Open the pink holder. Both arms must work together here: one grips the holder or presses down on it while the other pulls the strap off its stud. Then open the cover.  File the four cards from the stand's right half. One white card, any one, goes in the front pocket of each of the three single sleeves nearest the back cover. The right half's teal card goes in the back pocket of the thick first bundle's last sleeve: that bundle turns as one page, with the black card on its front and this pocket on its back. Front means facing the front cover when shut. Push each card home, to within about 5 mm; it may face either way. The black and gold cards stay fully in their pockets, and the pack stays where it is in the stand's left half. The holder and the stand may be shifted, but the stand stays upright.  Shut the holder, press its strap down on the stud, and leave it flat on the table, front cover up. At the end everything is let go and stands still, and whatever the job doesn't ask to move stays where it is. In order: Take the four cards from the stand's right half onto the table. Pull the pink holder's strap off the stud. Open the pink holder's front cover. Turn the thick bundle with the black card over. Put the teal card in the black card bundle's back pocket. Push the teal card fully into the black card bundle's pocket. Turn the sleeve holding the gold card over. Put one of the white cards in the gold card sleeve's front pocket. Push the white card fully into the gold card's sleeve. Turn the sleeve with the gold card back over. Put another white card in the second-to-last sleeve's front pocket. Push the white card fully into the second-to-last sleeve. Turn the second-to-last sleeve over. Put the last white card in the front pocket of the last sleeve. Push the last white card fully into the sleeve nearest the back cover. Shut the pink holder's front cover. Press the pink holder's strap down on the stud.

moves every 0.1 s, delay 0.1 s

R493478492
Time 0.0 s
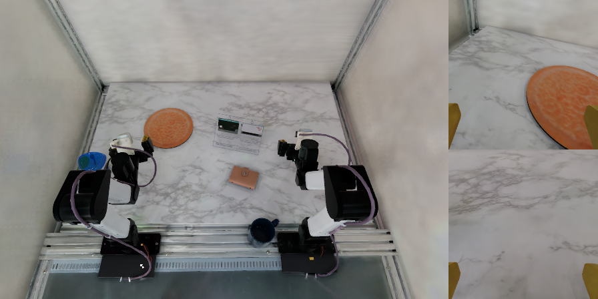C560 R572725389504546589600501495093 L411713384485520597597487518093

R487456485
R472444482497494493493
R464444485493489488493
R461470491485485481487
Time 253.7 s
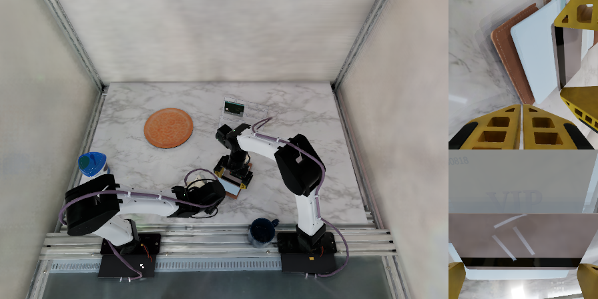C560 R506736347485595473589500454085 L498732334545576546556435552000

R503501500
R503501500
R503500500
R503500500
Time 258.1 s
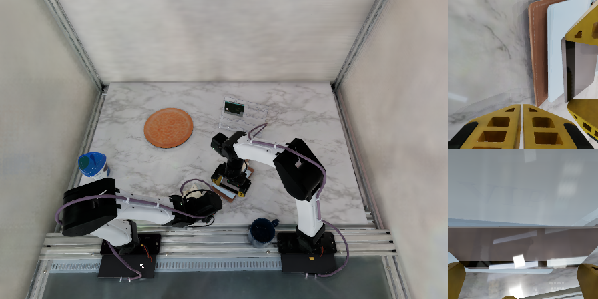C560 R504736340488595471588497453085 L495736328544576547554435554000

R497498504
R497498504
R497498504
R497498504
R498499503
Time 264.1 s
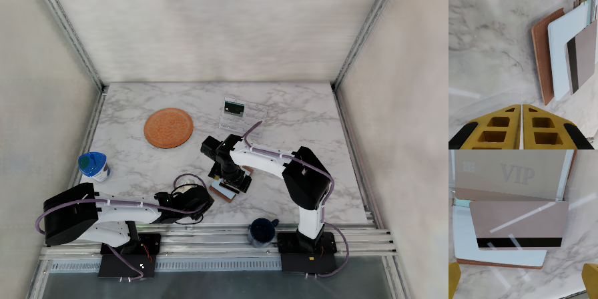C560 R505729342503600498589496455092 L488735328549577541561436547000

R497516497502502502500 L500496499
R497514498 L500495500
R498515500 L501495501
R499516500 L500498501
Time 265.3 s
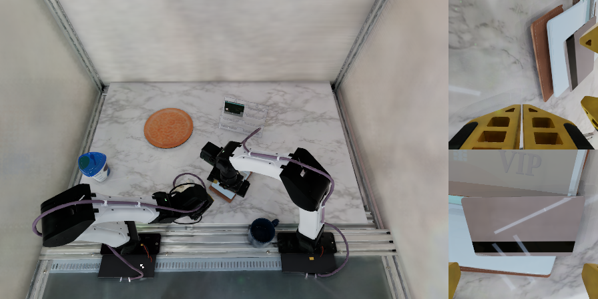C560 R504733341501600500588499453092 L487734328550577540561436546000

R500507500
R499505501
R500504500
R502504499
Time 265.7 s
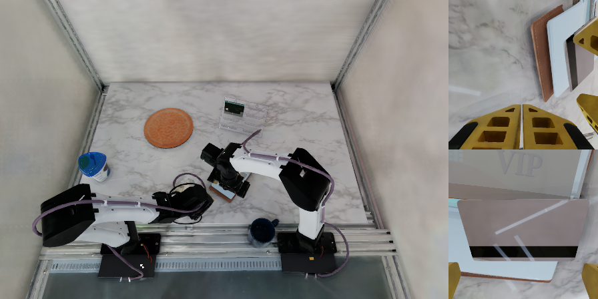C560 R503735341500600500588500453092 L487734328550577540561436546000

R502504499
R502503499
R501503499
R501502499
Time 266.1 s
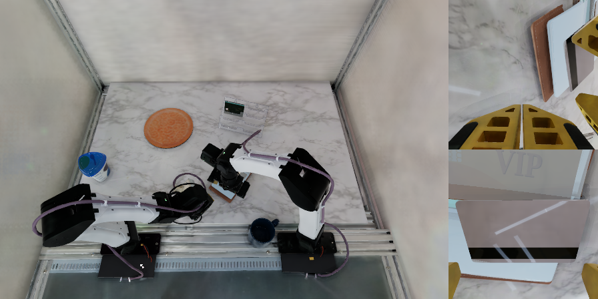C560 R504735341500600500588500453092 L487734328550577540561436546000

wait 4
R501501500
R501502500
R501503501499499500500
R501504501
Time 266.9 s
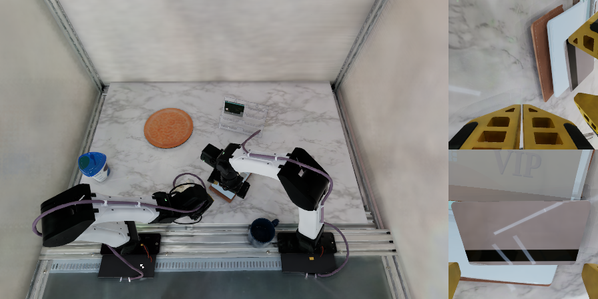C560 R504736341501600500588499453092 L487734328550577540561436546000

R501505501
R501505502
R501504502
R500503501
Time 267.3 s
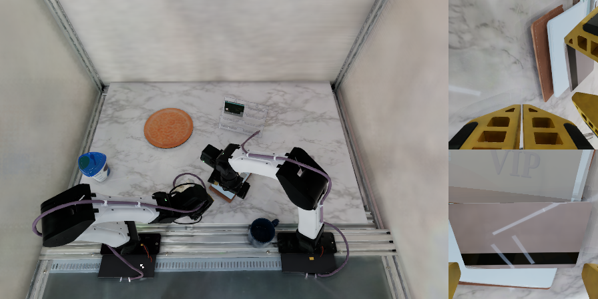C560 R504737341502600499588498453092 L487734328550577540561436546000

R500502501
R500502501
R500501502
hold
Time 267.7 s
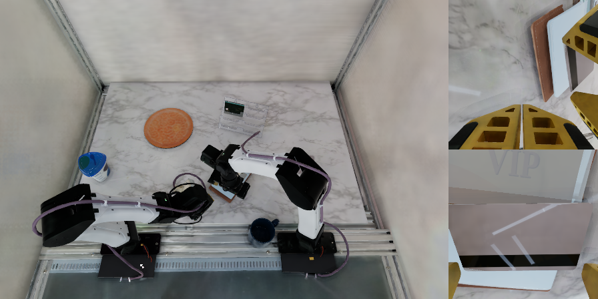C560 R504737341502600499588498453092 L487734328550577540561436546000

hold
hold
hold
hold
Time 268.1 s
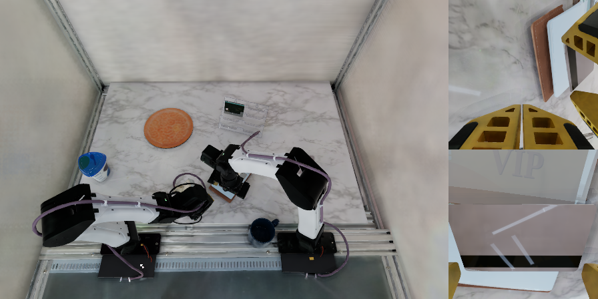C560 R504737341501600500589499454092 L487734328550577540561436546000

hold
R501501500
hold
R500501499500499500495
R500500499500499500495
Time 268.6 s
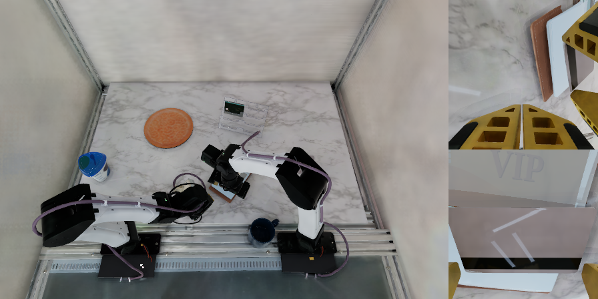C560 R504737341501600500589499454092 L487734328550577540561436546000

R500500499500499500495
R500500499500500500495
R500500499500500500495
hold
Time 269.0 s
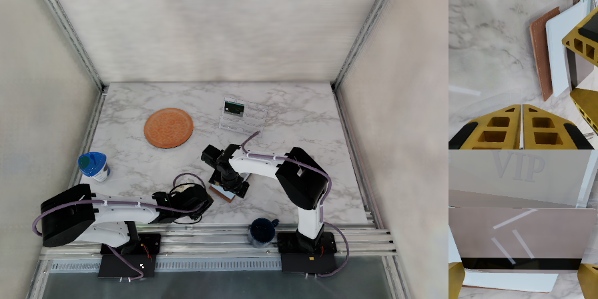C560 R504738341501600500589499455085 L487734328550577540561436546000

hold
hold
R500500499500500500495
R500500500500500500508
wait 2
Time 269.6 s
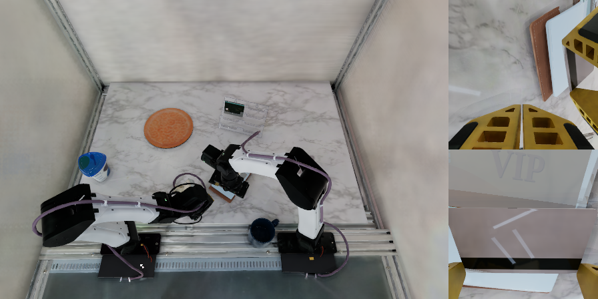C560 R504738341501600500589499455085 L487734328550577540561436546000

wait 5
R500498499
R499497499
R499496498
R499494497
R499493497
R498492496
R498492496
R498492496
R498492496
R498492496
R499492497
R500492500
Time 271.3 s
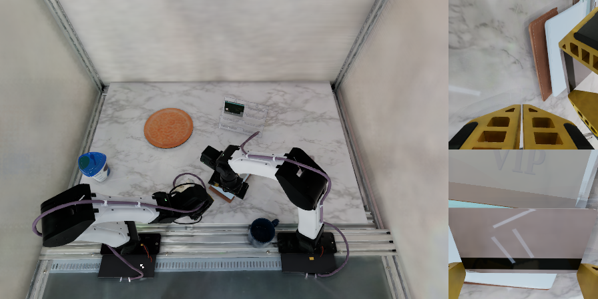C560 R504738340501600499589498455085 L488734328550577540561436546000

R499492502
R498493503
R497493503
R498495503
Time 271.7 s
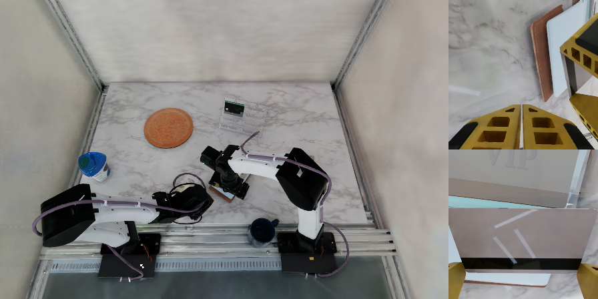C560 R504737339502600499589497455085 L488734328550577540561436546000

R498498502
hold
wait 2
R498497503494502504500
R496494506488504507500
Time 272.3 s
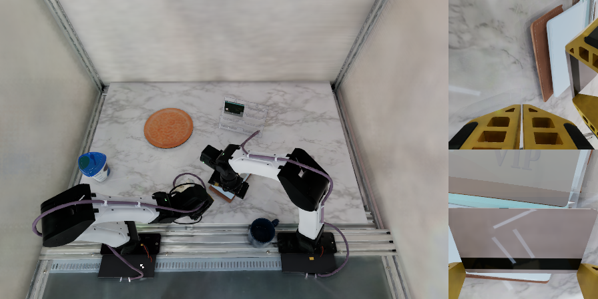C560 R503735340501600499589499455085 L488734328550577540561436546000

R495492507483506510500
R497494506480506510500
R498500500477504510500
R498504496475502509500
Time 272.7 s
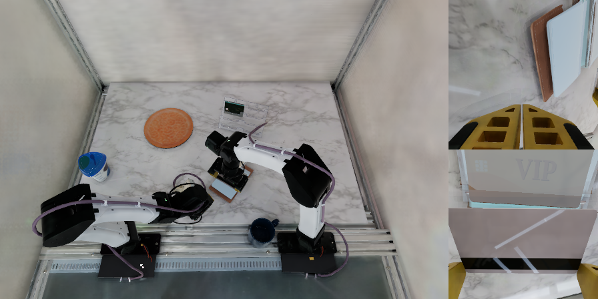C560 R501729345488599489584505446085 L488734328550577540561436546000

R499509494474500510500 L506501506501496499500
R500510493474499511500 L513502513501492498500
R501511491480498508500 L518504520502489497500
R500511490486497505500 L522502522502488496500
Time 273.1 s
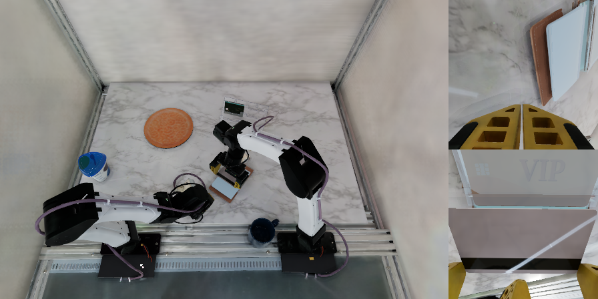C560 R501729347476593471582503442085 L488736329549577541560436548000

R499509489491497502500 L522495520503490495500
R499510491493497501500 L521493519503491494500
R500511493494497500500 L518497517503493495500
R501511493495497500500 L515500514502494497500
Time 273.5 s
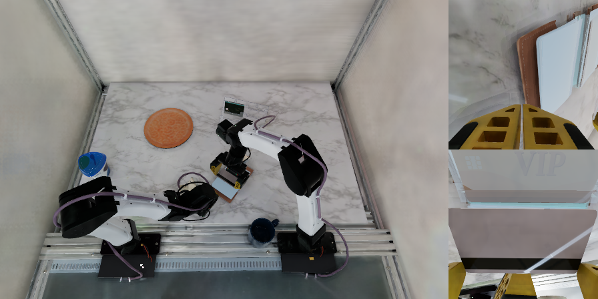C560 R501729346473590466582502443085 L492737334547575547553434553000

R501510494495498499500 L512502512502495498500
R501506496497499499500 L510502510502497498500
R501504497 L509502509502498498500
L508505508
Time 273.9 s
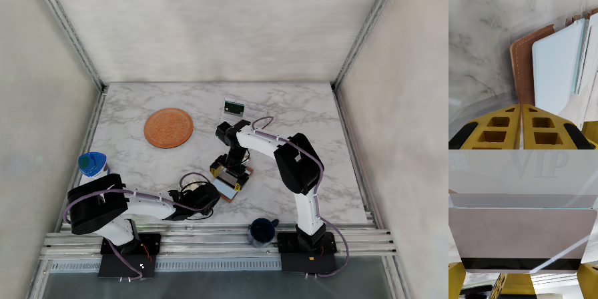C560 R501731344474589462583500444085 L494738336547574549551433554000

L506507506
L505508505
L503506503
L502505503
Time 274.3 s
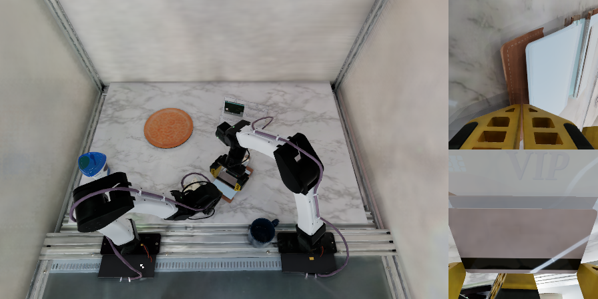C560 R501731344474589461583500444085 L496739337548573549549431553000

L501505502
L500506502
L499506502
L500505502
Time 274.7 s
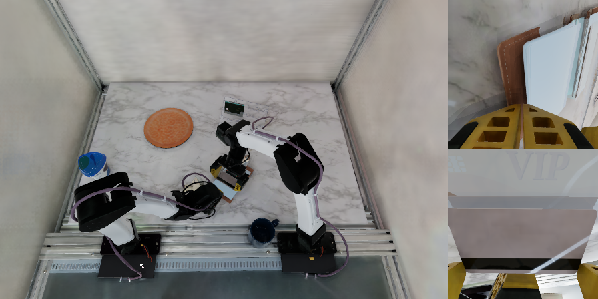C560 R501731344474589461583500444085 L496740337548572550549431553000

L500503501
L499503501
L499503500
L499503500
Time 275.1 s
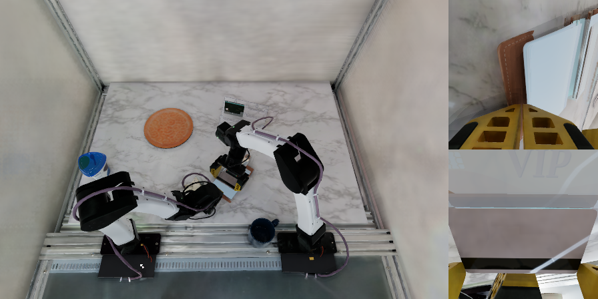C560 R501731344474589461583500444085 L496740338548572550548430553000

R502502501 L499503500
R503504501 L499503500
R503505501 L498503499
R503507501 L498503498
R503507501 L497503498
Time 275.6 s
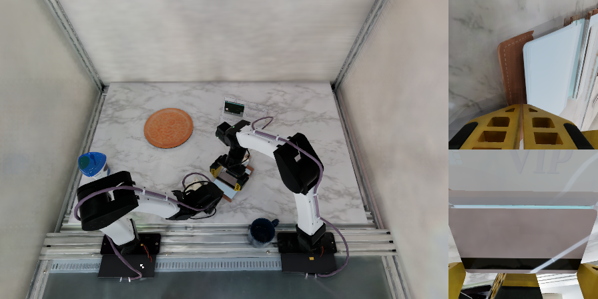C560 R501731344474589461583500444085 L497740338548572551548430553000

R503506501 L497503498
R502505502 L498503498
R502504502 L498503498
R501504502 L497503498
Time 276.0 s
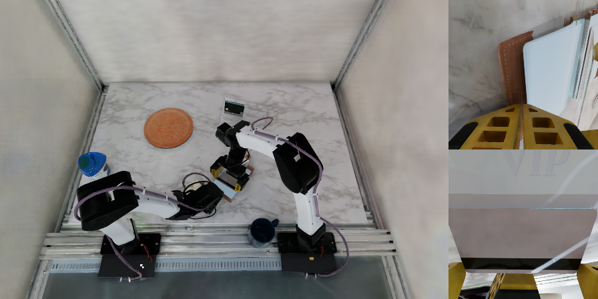C560 R501732344475588460583499444085 L497740338548572551548430553000

R500503503 L497503498
R499502503 L498503498
R499501503 L498503498
R499500502 L498502499
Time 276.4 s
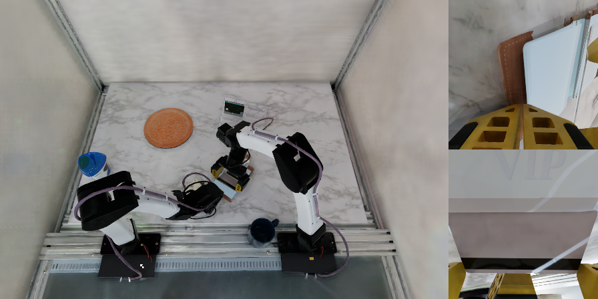C560 R501733344475588460583499444085 L497740338548572551548430553000

L498502499
L498502499
L499502499
L498502499
L499502499
L499502499
L499502499
L499502499
L498502499
L499502499
L499501499
L499501499
R502500502501500499500 L499501499
R503501504502500499500 L499501499
R504502505503500498500 L499501499
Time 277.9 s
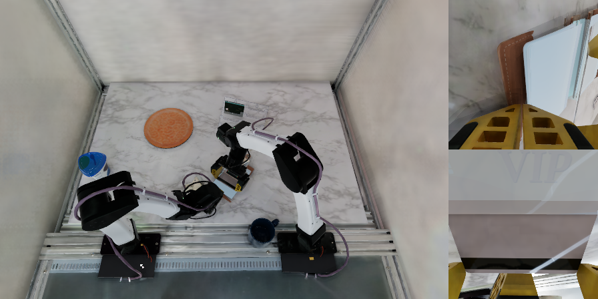C560 R501733344475589461583499444085 L497740338548572551548430553000

R505502507503500498500 L499501499
R506503508504500498500
R506503510504500497500 L499501499
R506502509504500497500 L499502499
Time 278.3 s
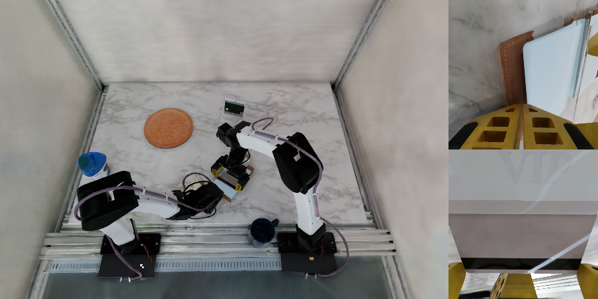C560 R502733345475589462583499445085 L497740338548572551548430553000

R505501508503500498500 L499502499
R505501507503500498500 L499502499
R504501507503500498500 L499501499
R504501506503501498500 L499502499
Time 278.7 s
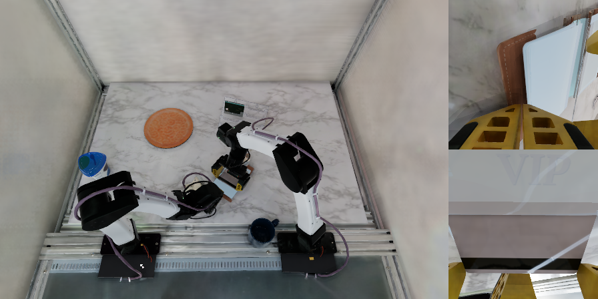C560 R502734345476590463583500445085 L497740338548572551548430553000

R504501506503501498500 L499501499
R503500505 L499502499
R502500504 L498502499
R501499502 L498502499
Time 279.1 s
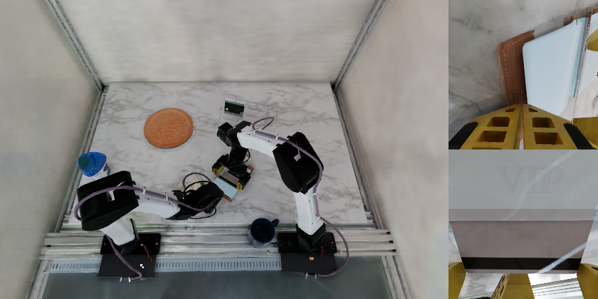C560 R503734347477591465583499445085 L497740338547572551548430553000

L499501499
L499501499
L499501499
L499501499
L499501499
L499501499
L499501499
L499501499
L499501499
L499501499
L499501499
L499501499
L499501499
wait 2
L499501499
R498498498499500501500
R496497495498500502500
R494496493497500502500
R493495490497500503500
R493495491497500502500
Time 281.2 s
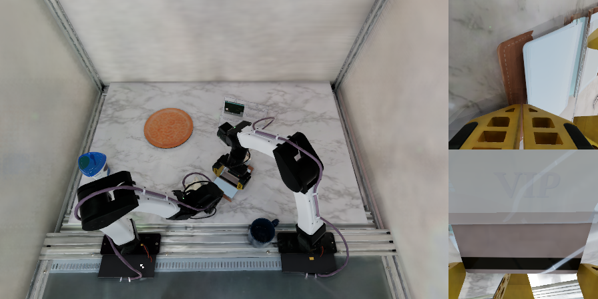C560 R503734347478591465583499444085 L497740338547572551548430553000

R492494489496499503500
R490493487495499504500
R490493487495499504500
R489492485494499505500
R488490483493499506500
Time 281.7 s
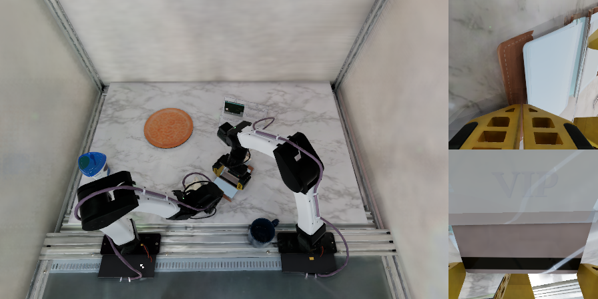C560 R503734347477591465582499443085 L497740338547572551548430553000

R488490484493499506500
R490492484493499505500
R491493485494498504500
R492493486494498503500
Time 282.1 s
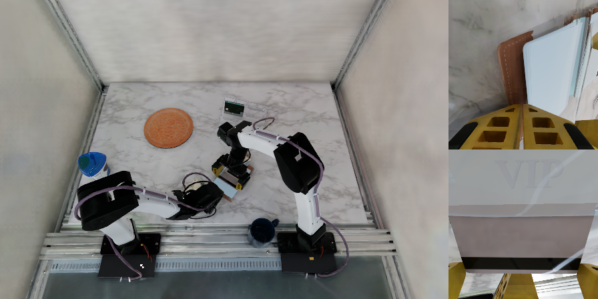C560 R502733346475590464582500443085 L497740338547572551548430553000

R492494486494498503500
R492494486494498503500
R493494487495498502500
R496495490496499501500
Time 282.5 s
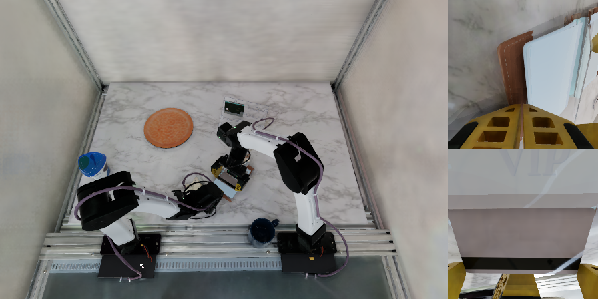C560 R501733345474589462582500443085 L497740338547572551548430553000

R498497495
R499498499
R500499501
R500499502
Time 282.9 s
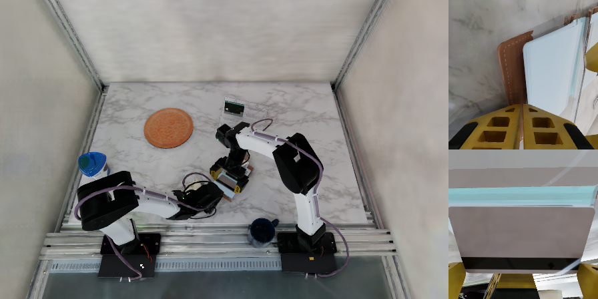C560 R500732342473587459583499444085 L497740338547572551548430553000

R499499503
R499499503
R499500503
hold
hold
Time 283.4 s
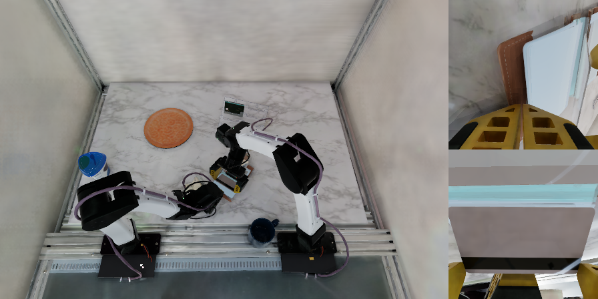C560 R500732342473587459583499444085 L497740338547572551548430553000

hold
R502500503505499497500
R504499504509498494500
R505500506510498494500
R506500509509499495500
R505500509507500497500
R506502510506500497500
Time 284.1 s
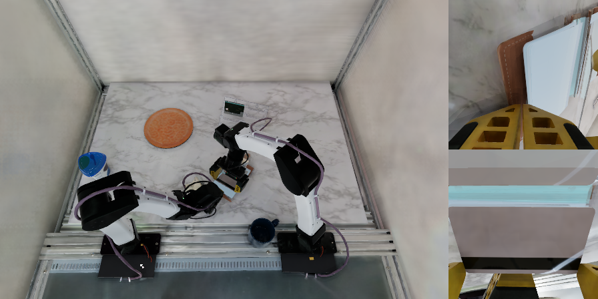C560 R501731343478590463584499445085 L497740338547572551549430553000

R506503511506500498500
R505502511505500498500
R503502509505500499500
R503501508504500499500
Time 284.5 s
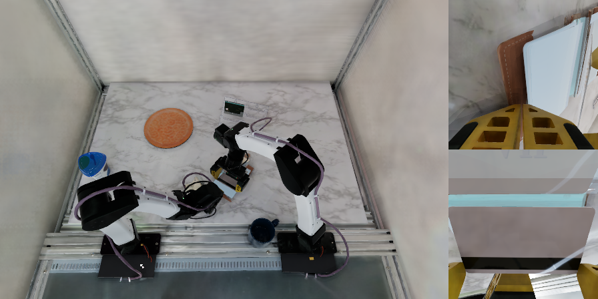C560 R502732343479591465584498446085 L497740338547572551549430553000

R502501508504500499500
R502501508504500500500
R502501508504500500500
R501501507503500500500
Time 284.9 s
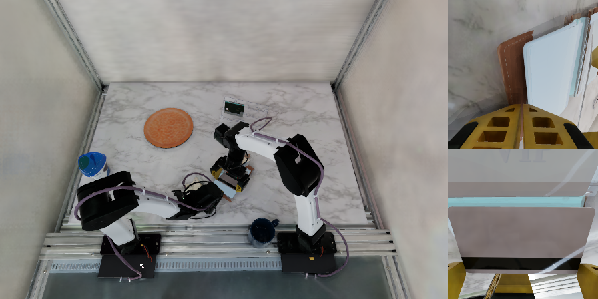C560 R502732344480592465584498446085 L497740338547572551549430553000

R501501506503500500500
R499500505
R499500504
R498499502
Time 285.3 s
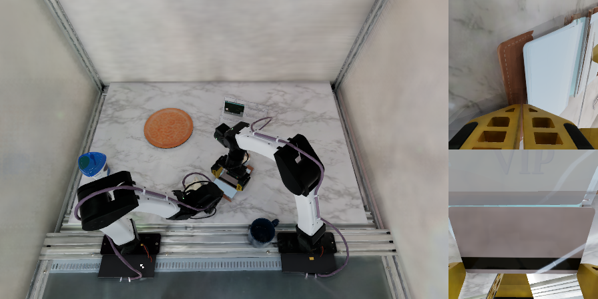C560 R503732345481592467584498446085 L497740338547572551549430553000

R499499501
hold
hold
hold
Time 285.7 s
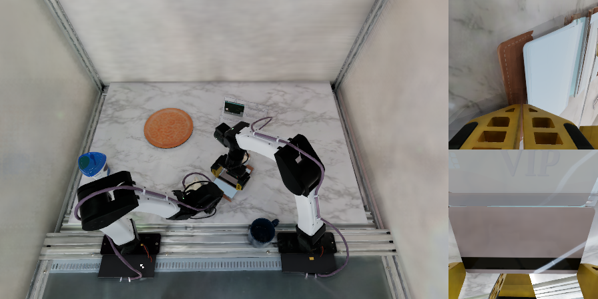C560 R502732345480593468584499446085 L497740338547572551549430553000

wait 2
R500502501
R500503503
R500504503
R500505503
R500505502
R500505502
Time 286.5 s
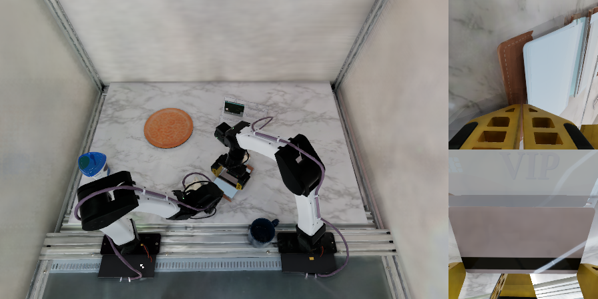C560 R502732346480593468584500445085 L497740338547572551549430553000

R500505501
R500504501
R500504501
R500505501
R500504501
R500505500
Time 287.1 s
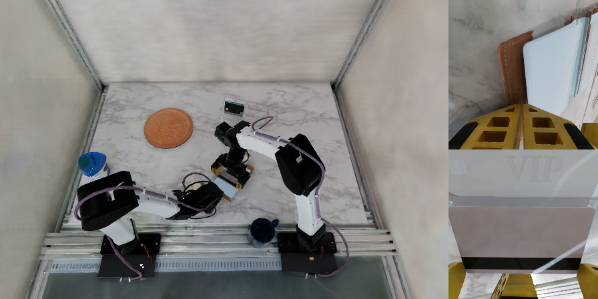C560 R502732347479593469584500445085 L497740338547572551549430553000

R500505499
R501505499
R501505499
R501505499
R501503499
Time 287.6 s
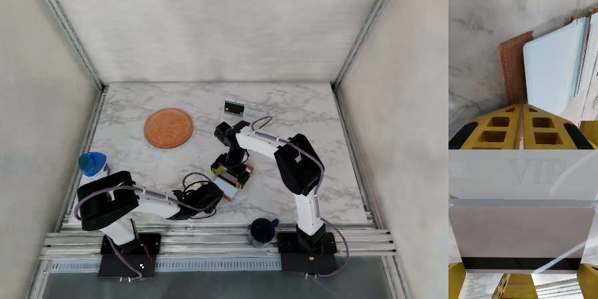C560 R502733347480593468584500446085 L497740338547572551549430553000

hold
hold
hold
hold
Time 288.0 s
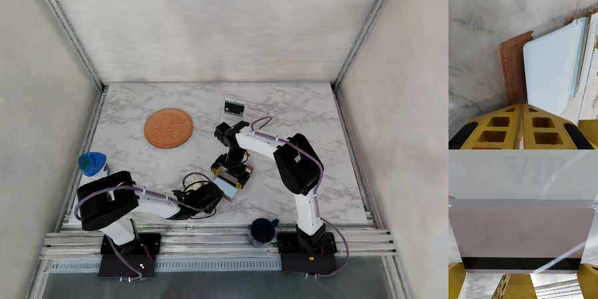C560 R502733347480593468584499446085 L497740338547572551549430553000

hold
R501502500
R501502501
R502503502
R502503502
R502502503
R502502503501500500500
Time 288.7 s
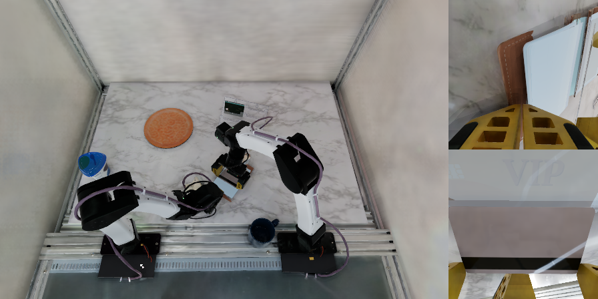C560 R503734347480593468584499445085 L497740338547572551549430553000

R502502503
R503503504503500498500
R504503506505500497500
R504504507506500496500
R505504508507500496500
